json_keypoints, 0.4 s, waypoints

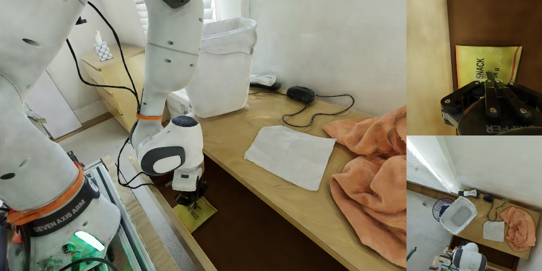R 260 9 -191, -14 0 -99, 99 -1 -14, 0. Camera 120 -385 423, 40 68 -61, 79 -60 -15
{"arm": {"points": [276.5, 9.1, -71.9, 249.7, 9.4, -189.3, 269.6, 9.3, -192.1]}}

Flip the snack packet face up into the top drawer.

{"arm": {"points": [277.0, 8.0, -82.0, 250.6, 8.1, -199.5, 270.4, 7.6, -202.2]}}
